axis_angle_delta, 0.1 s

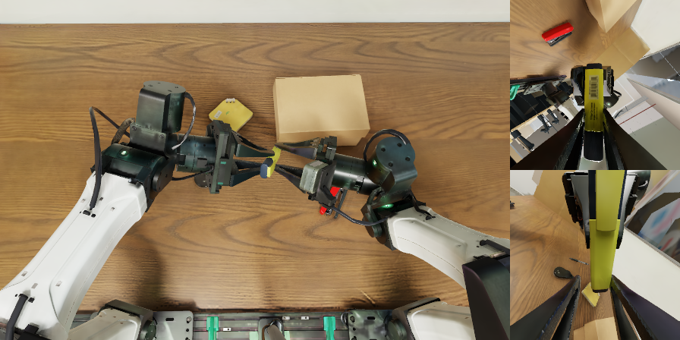R 296 -14 205, 28 96 -7, 73 -16 67, 37. L 272 12 248, 3 -95 -31, 73 -19 66, 24. Camera 66 34 789, 33 -1 -94, -1 -100 0

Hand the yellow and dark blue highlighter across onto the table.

right position: 0.4 0.3 0.7; rotation: 0.32 -0.37 -0.87 1.6; gripper: 3.6
left gripper: 0.0
